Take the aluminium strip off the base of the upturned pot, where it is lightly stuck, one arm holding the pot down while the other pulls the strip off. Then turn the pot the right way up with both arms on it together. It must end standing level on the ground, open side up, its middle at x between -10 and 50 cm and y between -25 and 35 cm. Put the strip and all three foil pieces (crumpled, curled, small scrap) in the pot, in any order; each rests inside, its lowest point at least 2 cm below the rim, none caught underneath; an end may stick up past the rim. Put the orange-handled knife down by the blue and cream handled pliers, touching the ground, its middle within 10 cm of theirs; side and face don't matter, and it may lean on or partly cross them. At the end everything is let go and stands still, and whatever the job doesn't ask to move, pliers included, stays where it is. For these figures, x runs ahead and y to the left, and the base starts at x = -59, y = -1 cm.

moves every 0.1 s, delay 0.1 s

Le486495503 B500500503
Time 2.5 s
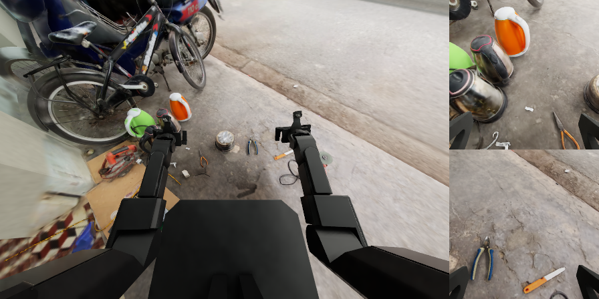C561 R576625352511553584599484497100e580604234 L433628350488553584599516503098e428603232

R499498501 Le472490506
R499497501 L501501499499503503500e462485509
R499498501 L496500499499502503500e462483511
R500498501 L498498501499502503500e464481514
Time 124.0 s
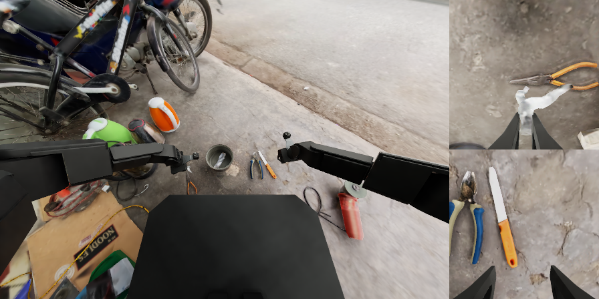C561 R575653323496597525598499519050e621563267 L446659312506600503530501405011e395557281

L536492518501499497500
L531494518502498498500
L530495519501497498500
L542495522501497497500
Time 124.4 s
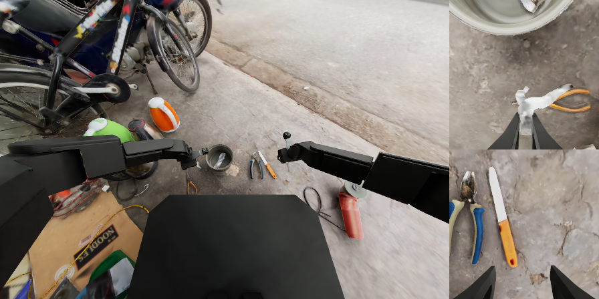C561 R575653323496597525598499519050e621563267 L457657316508600503533500406011e401560285

L534494518502499497500
L532495517501498497500
L531497518501497499500
L541497522501497498500
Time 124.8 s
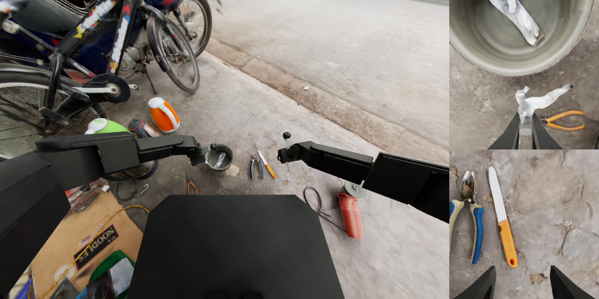C561 R575653323496597525598499519050e621563267 L467656321509599504536500407011e407562288

L535495516501499497500
L530497517501498498500
L530500519501496499500
L540501522501496498500
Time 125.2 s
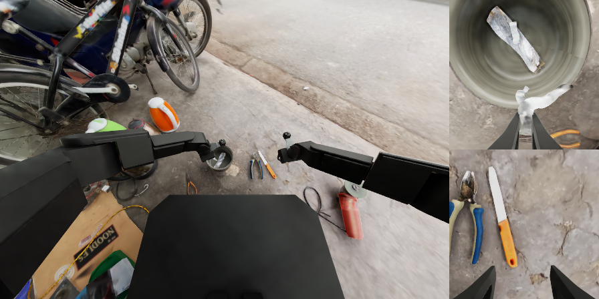C561 R575653323496597525598499519050e621563267 L478657327510599505540501408011e417565293

L534498514501499497500
L521511511
L512526510501498499500
L508529508
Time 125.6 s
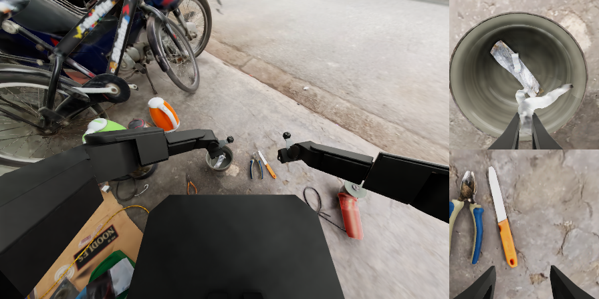C561 R575653323496597525598499518050e621563267 L487658331514599507540501408011e425567295

L510531497
L505533493
L501531494
L501520496
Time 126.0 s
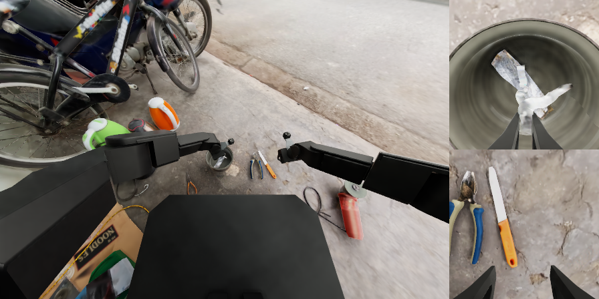C561 R575653323496597525598499518050e621563267 L489669333514599507542501409011e433571295

L503516497
L505515497
L506516495
L506515494
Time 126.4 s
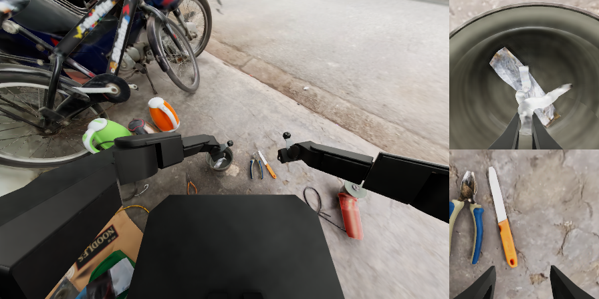C561 R575653323496597525598499518050e621563267 L488674333513599508542501409011e437572295

L505513495
L505512496
L506512495
L507512494
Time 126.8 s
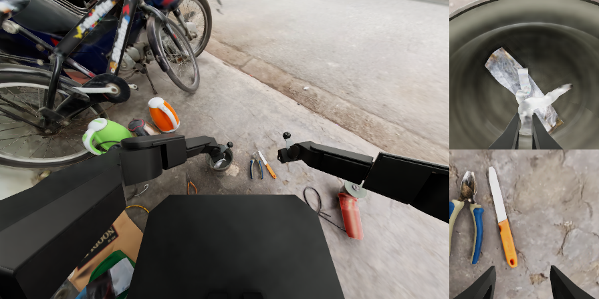C561 R575653323496597525598499518050e621563267 L488677334513599508542501409011e440574295

L507509494
L506506494
L506504495
L507504495
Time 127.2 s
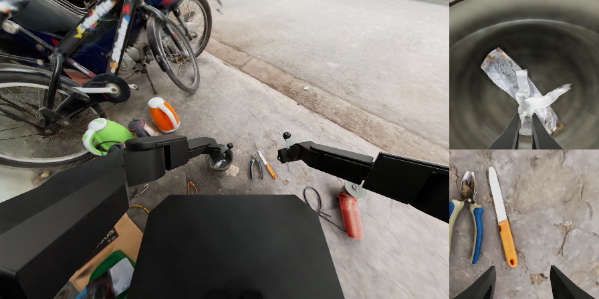C561 R575653323496597525598499518050e621563267 L488678333513599508542501409011e442574295

L507504495
L507504495
L507503495
L503502497
hold
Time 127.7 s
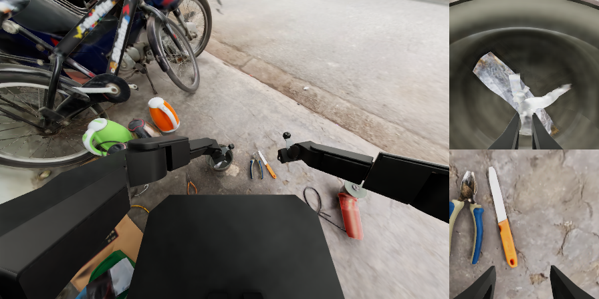C561 R575653323496597525598499518050e621563267 L490679332513599507542501409011e443575294

hold
hold
L500501500500500500518
L500500500500500500518
L500488500499499500513
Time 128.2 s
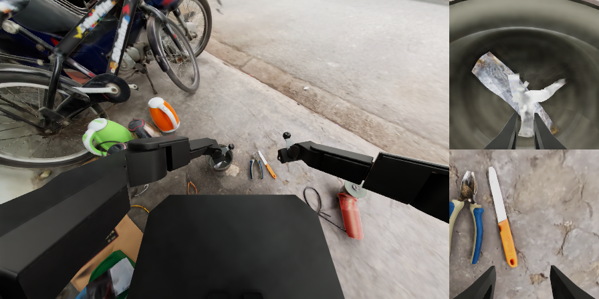C561 R575653323496597525598499518050e621563267 L490679332513599507541501409020e442575294

L501475500
L503455501500498498500
L496441508501496499500
L487447506502497497500
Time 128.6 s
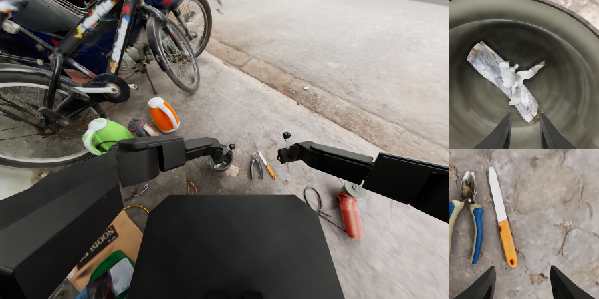C561 R575653323496597525598499518050e621563267 L488668329508600503545500410025e433572294

L480462500502497497500
L471477491500496499500
L466489488499496500500
L465496486499496499500
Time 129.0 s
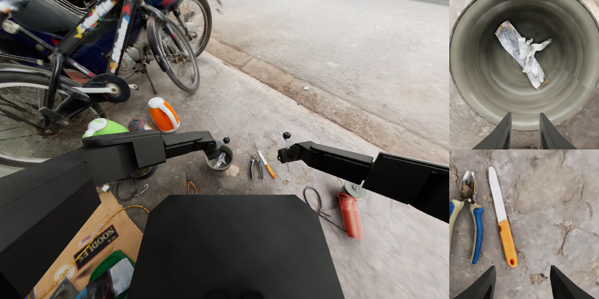C561 R575653323496597525598499518050e621563267 L479658328509599506548501412025e419567292

L463501483499496500500
L473500489499497500500
L474499491499497500500
L471499490500497499500
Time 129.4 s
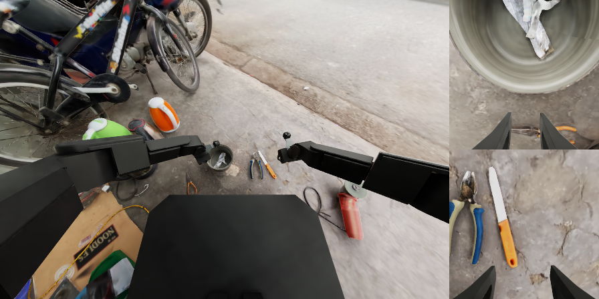C561 R575653323496597525598499519050e621563267 L470659323507600505550500414025e410566287

L460501485499496500500
L467502489499496501500
L472501491500496501500
L473501489500497500500
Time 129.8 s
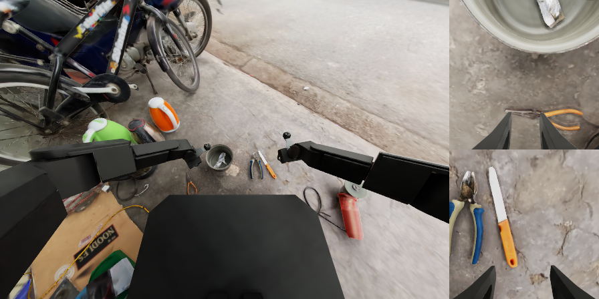C561 R575653324496597525598499519050e621563267 L458660318507600504554500416026e402564282

L463503483499496500500
L466502489500496501500
L469502490500497501505
L472501489500498500505
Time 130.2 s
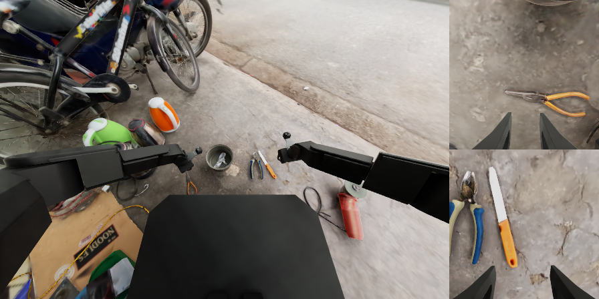C561 R575653323496597525598499519050e621563267 L448662313507600504556499417026e396562277

L462504484499497501500
L467503489500497502500
L469503489500497502500
L469503487500497501500
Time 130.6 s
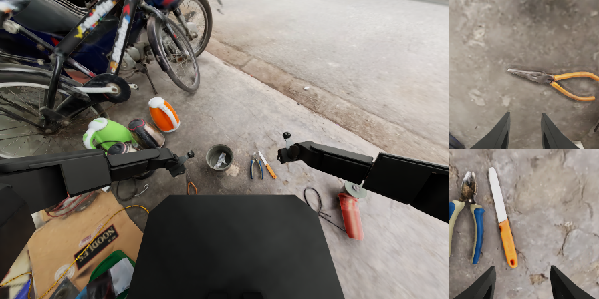C561 R575653323496597525598499518050e621563267 L439663309506600503558499419028e391561274

L458505482499496502500
L466504486499497502500
L468504487499498502500
L467504487499498501500
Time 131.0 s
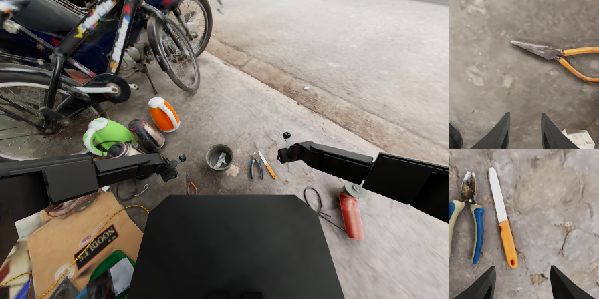C561 R575653323496597525598499519050e621563267 L430665304507600503560498420028e386558269

L453506483499496503500
L459505487499495504500
L463504487499496504505
L466504487499497502505
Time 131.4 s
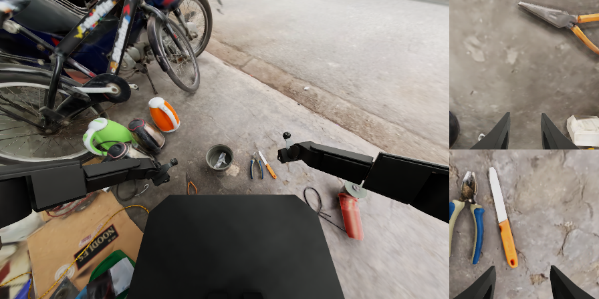C561 R575653323496597525598499519050e621563267 L419667299506600503563499422029e383556265

L455506482499496503500
L460504486499496504500
L462504486499497504500
L464504488500497502500
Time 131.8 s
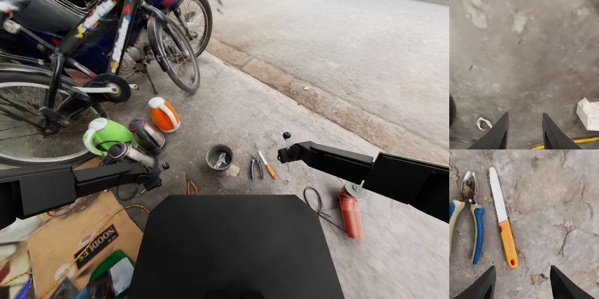C561 R575653323496597525598499518050e621563267 L409669294505600502564499424030e380554262

L454505483499496503500
L459503485498496504500
L460503487499496504500
L463504488500496502500
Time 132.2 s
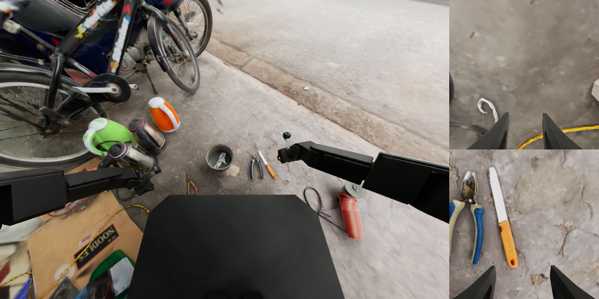C561 R575653323496597525598499518050e621563267 L399671289504600501566498425030e379554260

L456505482499496503500
L453510484499496504500
L459513490499497504500
L467514495499497504500
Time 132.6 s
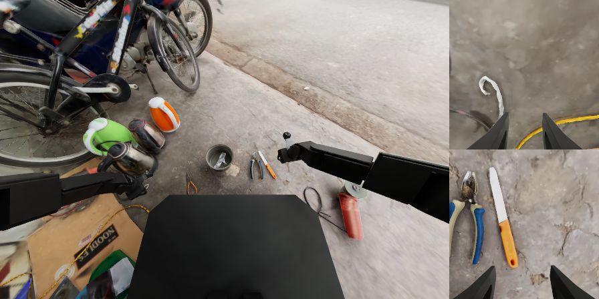C561 R575653323496597525598499518050e621563267 L384675284502600500569499428030e379554259

L483510499
L495511501
L496512503
L494513502
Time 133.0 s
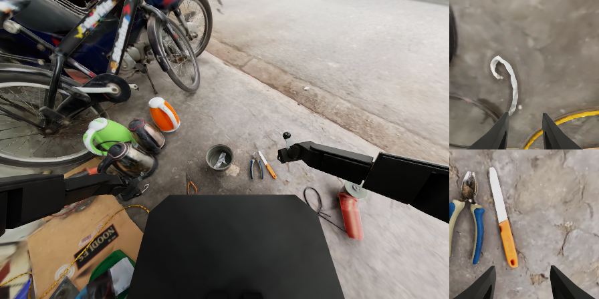C561 R575653323496597525598499518050e621563267 L381678284501600500570499429030e380557260

L493511502
L493508501
L494508502
L495508501
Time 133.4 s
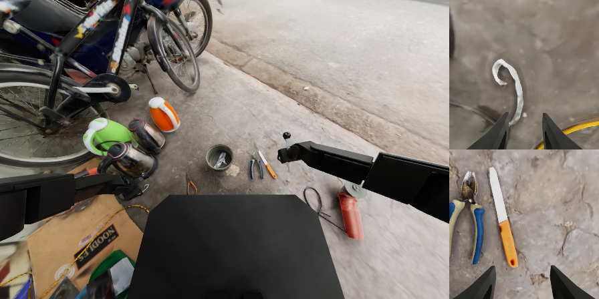C561 R575653323496597525598499518050e621563267 L379682285501600500570500429030e383560261

L496509501
L496506501
L497503500
L498501500
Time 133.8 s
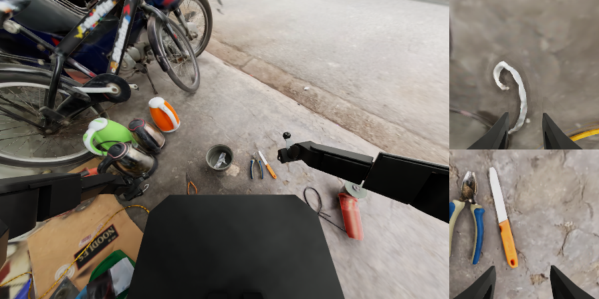C561 R575653323496597525598499518050e621563267 L378684285501600500570500429030e385563263

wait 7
L500504501
L501506502
L502507502
L504507502
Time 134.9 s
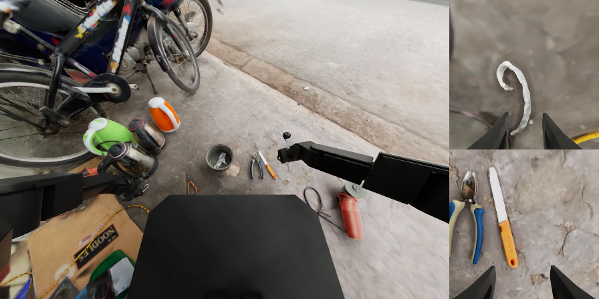C561 R575653323496597525598499518050e621563267 L378686286500600500570500429030e387564263

L502507502
L501506502
L501506502
L501505500
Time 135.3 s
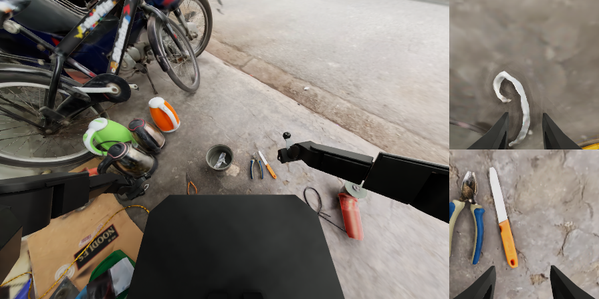C561 R575653323496597525598499518050e621563267 L379687287500600500570500429030e389566264

L500504500
L500502499
L500502500501501500495
L501502500501501500495
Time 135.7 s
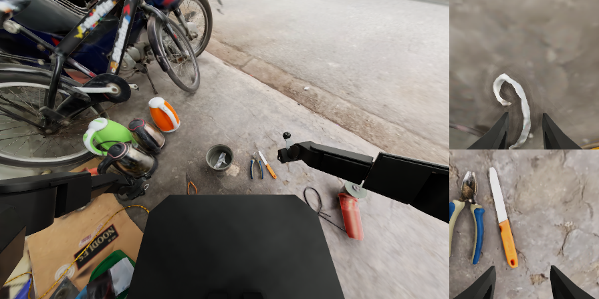C561 R575653323496597525598499518050e621563267 L379688287501600500570500429030e389567265

L501502499500500500495
L502502498500500500495
L502502499500500500495
L501502498500500500495
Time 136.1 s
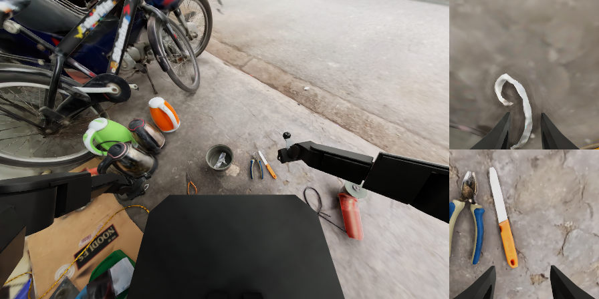C561 R575653323496597525598499518050e621563267 L379688287500600500570500428024e389567265

L501500499500500499491e498499499
L499499499500500500495
L501499499500500500492
hold
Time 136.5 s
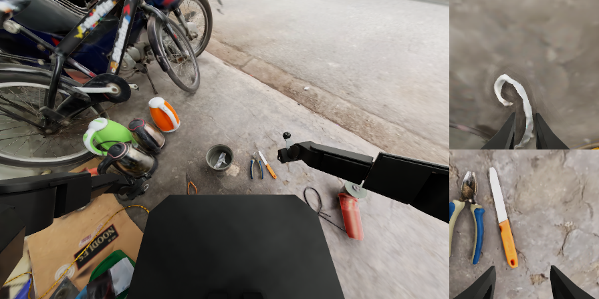C561 R575653323496597525598499518050e621563267 L379688287500600500570500428017e389567264

hold
hold
hold
hold
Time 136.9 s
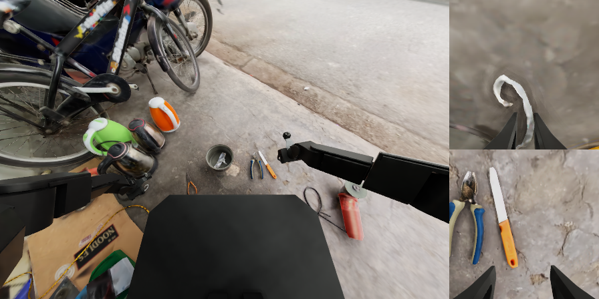C561 R575653323496597525598499518050e621563267 L379688286500600500570500428015e389567264

L501500500501499499495
L501500500501499499495
L500500500500500499493
L500500500500500499505
hold
